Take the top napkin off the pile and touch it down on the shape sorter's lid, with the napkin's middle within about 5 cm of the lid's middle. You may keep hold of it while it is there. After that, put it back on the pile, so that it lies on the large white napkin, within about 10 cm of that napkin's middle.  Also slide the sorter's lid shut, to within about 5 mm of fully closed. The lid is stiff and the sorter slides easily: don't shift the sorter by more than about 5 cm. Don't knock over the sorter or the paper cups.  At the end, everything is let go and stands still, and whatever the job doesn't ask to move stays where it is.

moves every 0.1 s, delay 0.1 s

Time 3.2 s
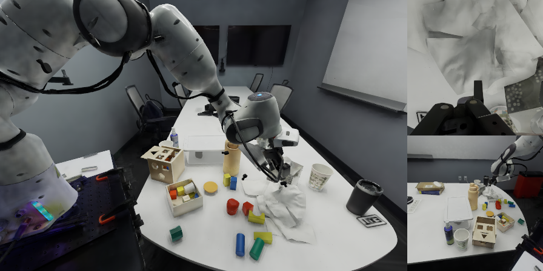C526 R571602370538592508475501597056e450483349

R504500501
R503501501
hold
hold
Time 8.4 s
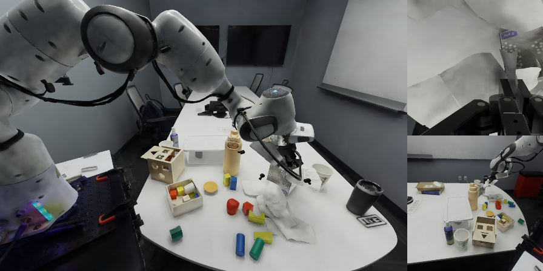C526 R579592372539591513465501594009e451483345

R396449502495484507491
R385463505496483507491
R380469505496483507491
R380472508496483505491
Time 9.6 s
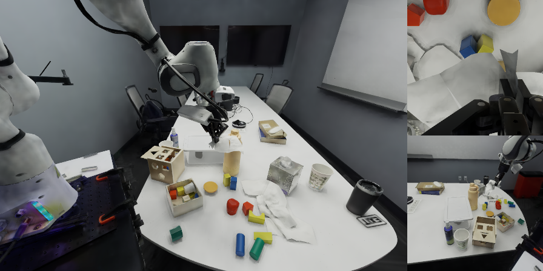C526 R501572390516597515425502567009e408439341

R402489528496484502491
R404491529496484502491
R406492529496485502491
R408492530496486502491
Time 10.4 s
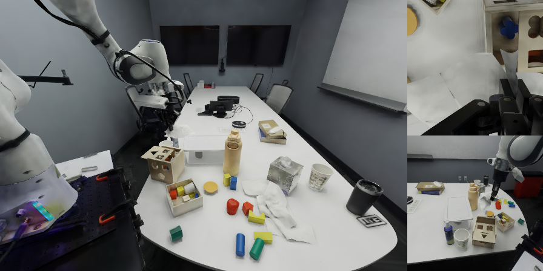C526 R450571414505599511407501536009e386433341

R427498524499495501491
R439509517
R449519513
R465528506
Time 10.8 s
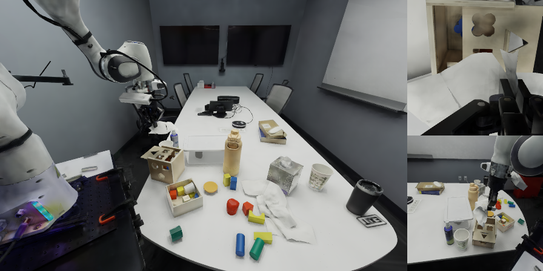C526 R431572423503600509405500530009e382433342

R478535502501503500491
R488535499
R494533498
R497523498
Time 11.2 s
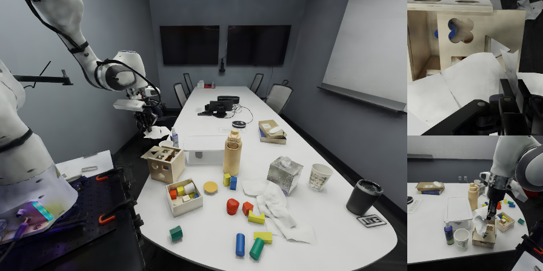C526 R425581424503600509405500530009e386434346

R499513498
R500505498
hold
R501499499
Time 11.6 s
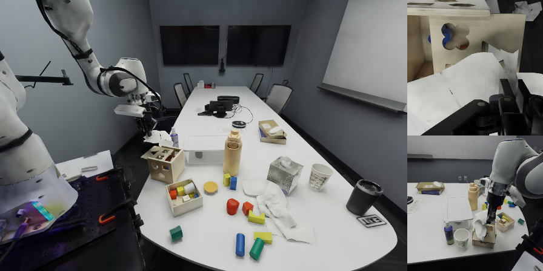C526 R425585424502600509405499531009e390435349

R501499498
R501499498
R500500496
R499500496
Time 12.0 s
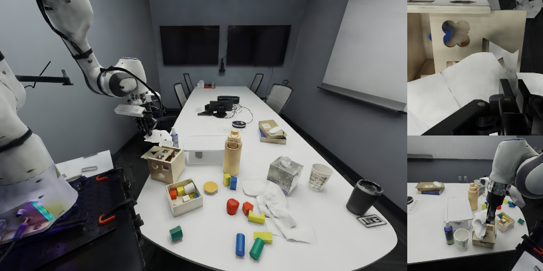C526 R425584425503599510405499532009e390435349

R499500496
R499499497
R499498498
R500498499
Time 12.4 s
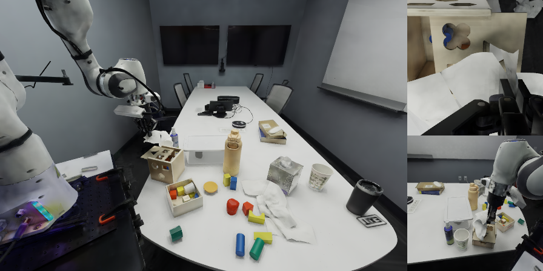C526 R425585424503599510405499532009e390435349

R500497499
R500498500
hold
hold
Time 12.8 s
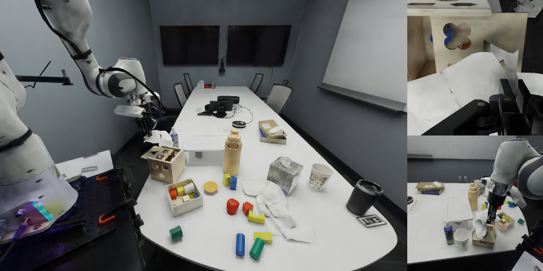C526 R425584424503599510405500532009e390435348

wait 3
R500503499
R500506499
R500507499
R500509500500499500491
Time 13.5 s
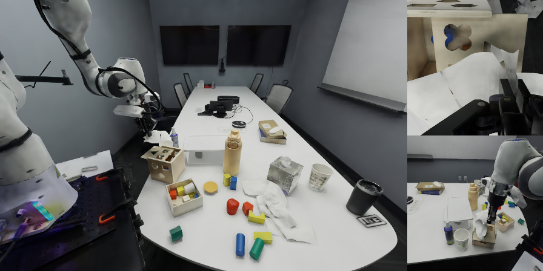C526 R425585423504599509405500532009e390435348

R500512502
R501512502
R501514502
R502516502
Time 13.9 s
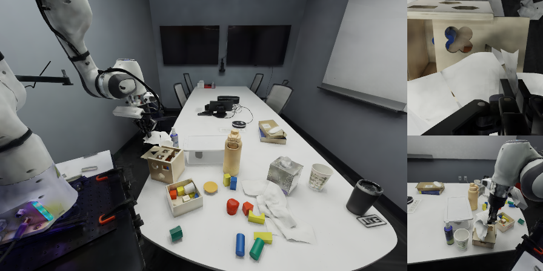C526 R425586423505599509405502531009e391435349

R502515503
R501516503
R500516503
R499516503
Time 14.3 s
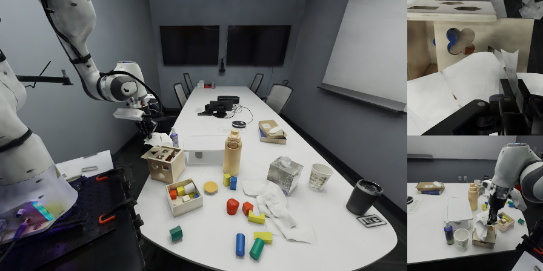C526 R426588422505599510405502531009e393436350

R498517503
R497518504
R498517504
R497515504
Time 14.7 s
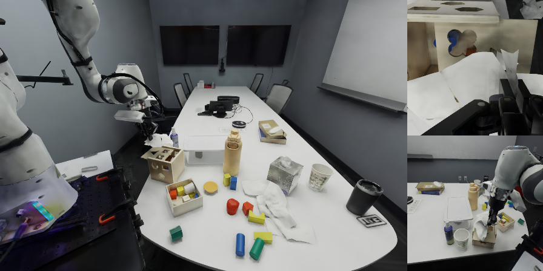C526 R426589422506599510405502531009e395437351

R496514504
R496514504
R496513504
R496513504
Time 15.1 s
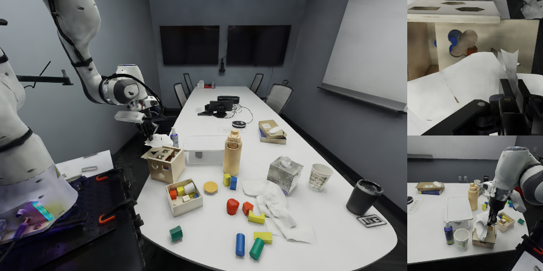C526 R426590422506599510405502532009e395437351

R496512504
R496511504
R497510504
R497510505
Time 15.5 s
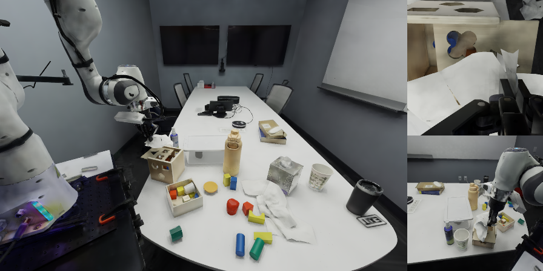C526 R426591422505599510405502532009e396437352

R497509504
R497508504
R497507503
R497507503
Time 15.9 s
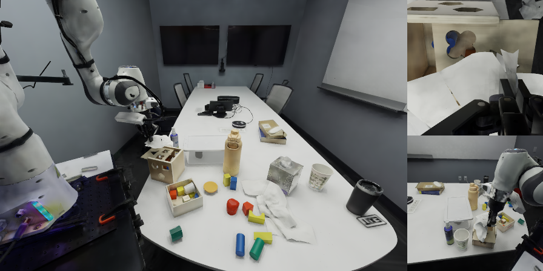C526 R426591422505599510405501532009e396438352

R497507503
R497507503
R497507503
R497495503
R497482503
R499463502
R502445498
R523438487500501499491
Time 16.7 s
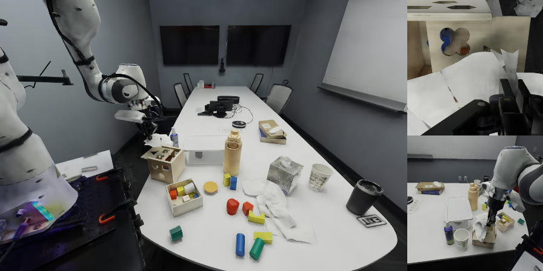C526 R425587424502599510406498533009e392436349

R542436475501503497491
R561453463502508496491
R572471456502511496491
R576487452503513497491
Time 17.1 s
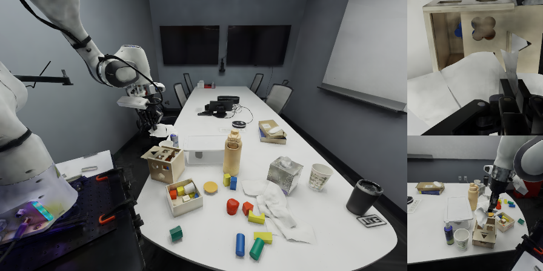C526 R440572418507599512409502541009e382433341

R576496451503514498491
R577499455503514497491
R579500459504514497491
R581501463504513497491
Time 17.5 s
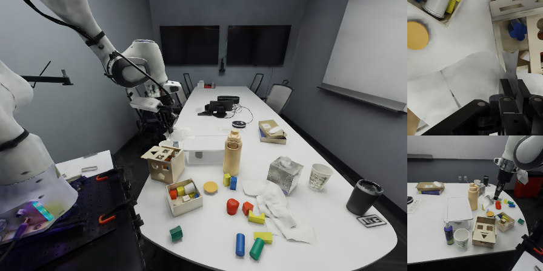C526 R463571402512598513417503556009e386433339

R584502465504513497491
R586503466504513497491
R587505467504513497491
R588507469504513497491
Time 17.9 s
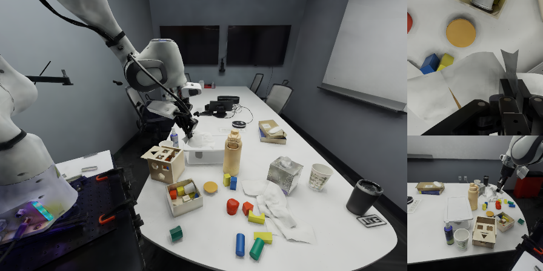C526 R486571390518597514428503569009e397435339

R590508470504513496491
R591510472503513496491
R593512474503513496491
R594514477504514497491
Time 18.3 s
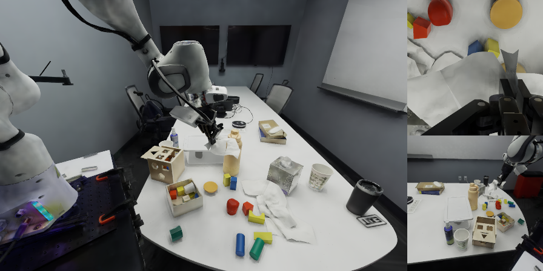C526 R510572380524596514439503580009e411440339

R596516480504515497491
R597519485504516497491
R598522489505516497491
R598526494505516497491
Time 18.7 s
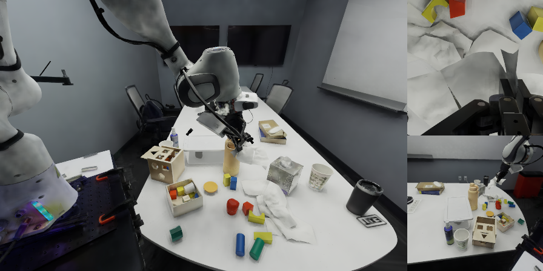C526 R536576374530595513453502588009e426450340

R598528496505516497491
R594537497504515498491
R590545499504514498491
R575557502503509499491
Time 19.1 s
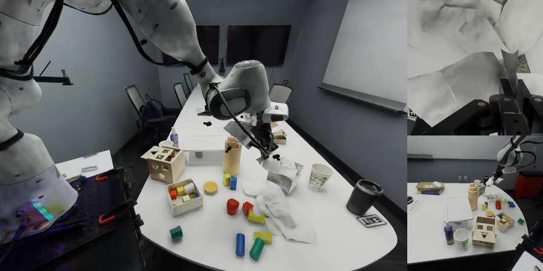C526 R560584371535593512468500595009e441465343

R561566504502505499491
R543570506
R531568505
R524560505
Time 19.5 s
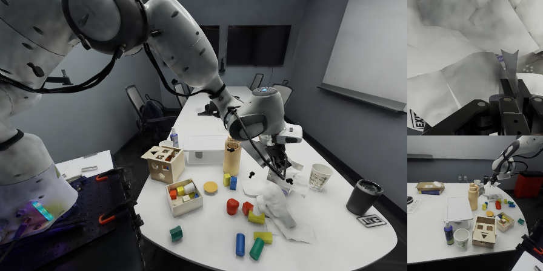C526 R572604371535593511471499596009e452485345

R521551504
R518540504
R517533503
R515525503
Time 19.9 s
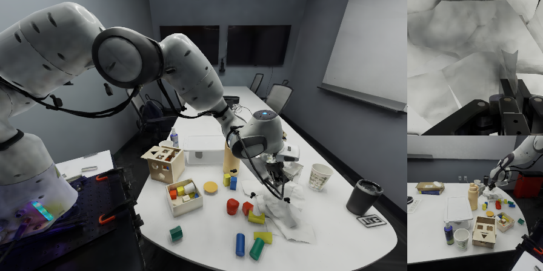C526 R574619372535593511471500596009e456498346

R513519503
R512511502502501499540
R509506502502501499540
R506504501501501500540
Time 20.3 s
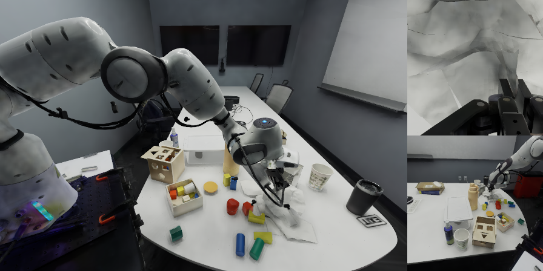C526 R576624372536593511472500596019e457504346

R505502501501501500537
R505500501501501500528
R505499501501501500520
R504500501501500500511
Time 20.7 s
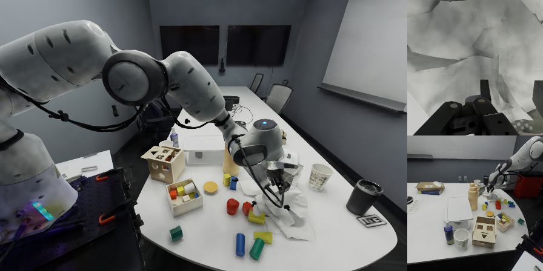C526 R577624372537592511472500596054e457505346

hold
hold
hold
hold
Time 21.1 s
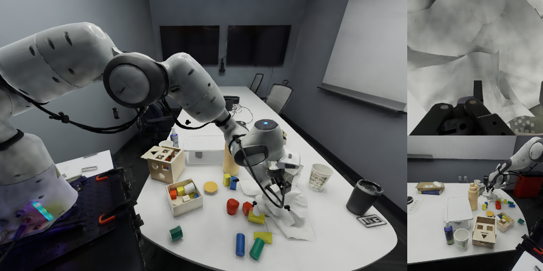C526 R578624372537592512473498596057e457506346

hold
hold
hold
hold
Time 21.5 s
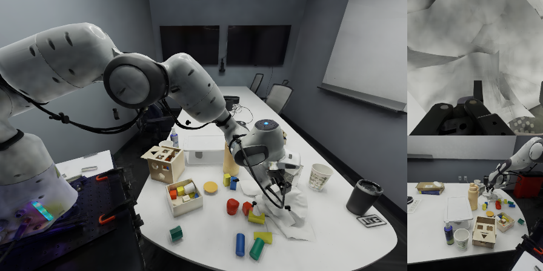C526 R578624372536592512472499596057e457506346

hold
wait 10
R496488499
R493476498
R488458497
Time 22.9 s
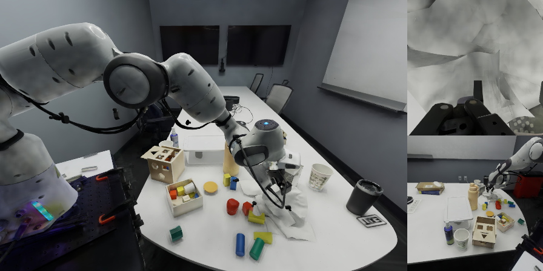C526 R578623372537592512472499596057e457504346

R481443495
R463435497499496502500
R445432499497492504500
R423443504496487506505
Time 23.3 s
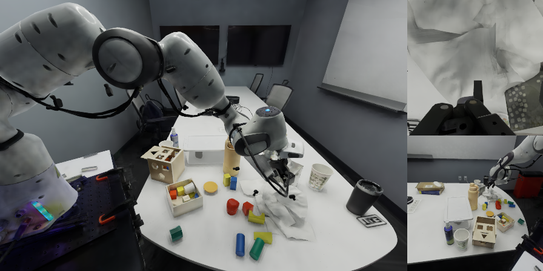C526 R576608372537592512470500595057e453491345

R406454510495483508500
R394465514494480508510
R390470515493479508506
R391473517492478507511
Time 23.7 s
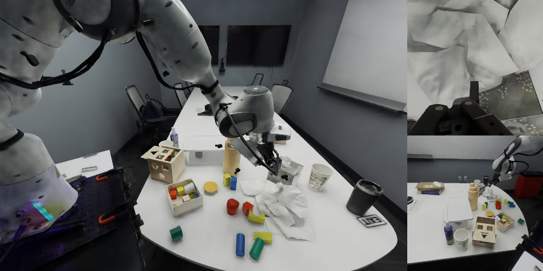C526 R553598376528595513454501589068e445471345

R394473518492478506507
R397475523492478505512
R400477526493478505507
R403480530493478505511
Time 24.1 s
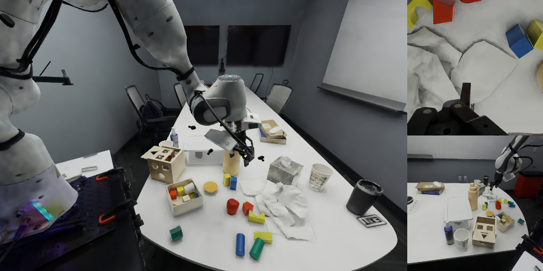C526 R526593383518598512437502578081e433456345

R407482532493477505506
R411484535493477504505
R415486538493478504500
R418489541493478504500
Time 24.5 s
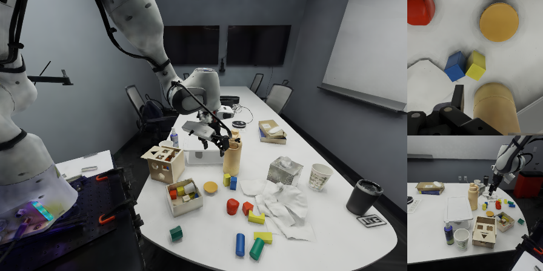C526 R501591395509599509422502562087e422448348

R421491543493478504500
R426493544493479503500
R430493543493480503500
R437494540494484502500
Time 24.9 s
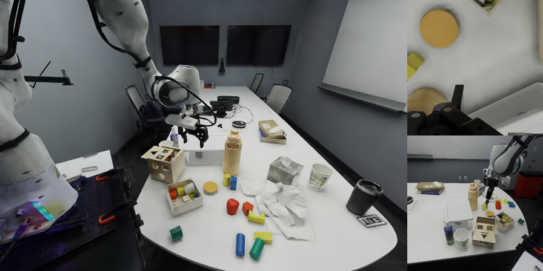C526 R478591410501600504410499543087e415445352

R442495537495487501500
R451501531496492500500
R458507526497496499500
R470516518498499498500
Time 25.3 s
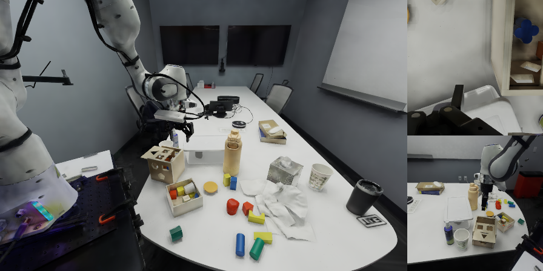C526 R461592421498600501405498532087e412445357

R480524513
R490527508
R498528506501500497500
R502520504501500497500
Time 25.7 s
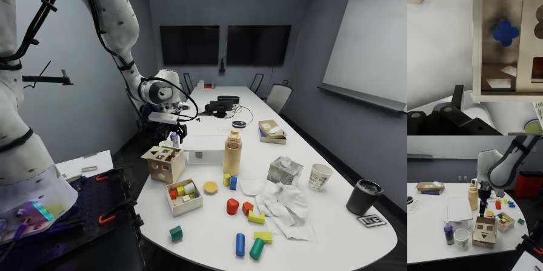C526 R455598423497600499405498532087e413447360

R504511505501500497500
R504504507501500497500
R504500509502500496500
R505499509502500496500
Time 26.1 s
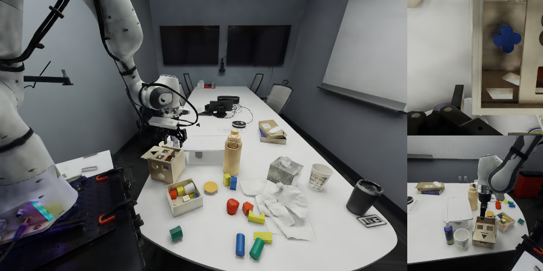C526 R455601423497600498405497532087e414449362

R504499508501500496500
R503500506
R501500504
R501501503
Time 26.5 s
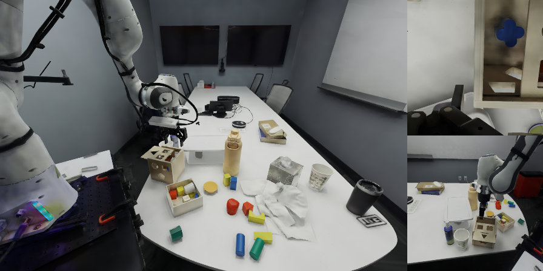C526 R456601424500600499405500531087e414449362

hold
hold
hold
hold
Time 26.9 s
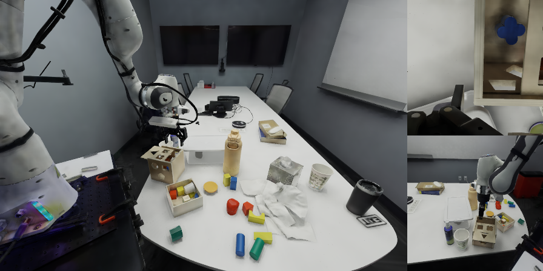C526 R456601425500600499405501532087e414449362

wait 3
R501508500
R501517499
R502525499
R501530500500501501500
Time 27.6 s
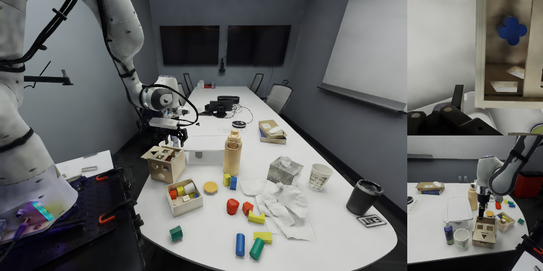C526 R456604424501600499405501531087e416451364

R499530502
R497528503
R495520505
R492513505
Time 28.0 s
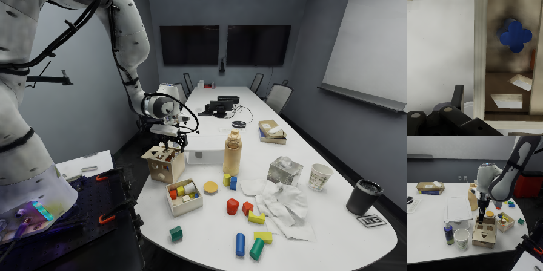C526 R455613424499600499405500532087e419455367

R494505504
R497501503
hold
hold
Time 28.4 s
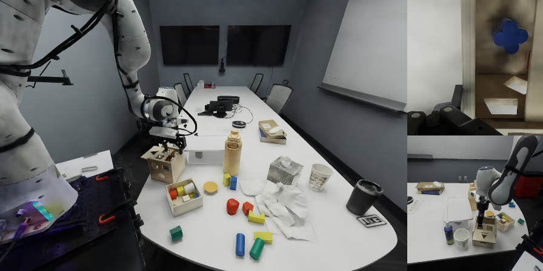C526 R454614425499600499405500532087e420457369

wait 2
R500502499
R500505499
R500508499
R500511500
R500510500
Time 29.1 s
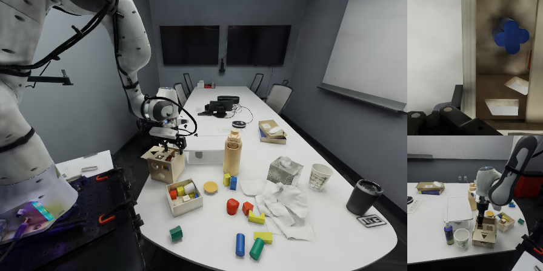C526 R454615425500600499405500532087e420457370

R500508501
R500505501
R500503501
R502502500500500500489
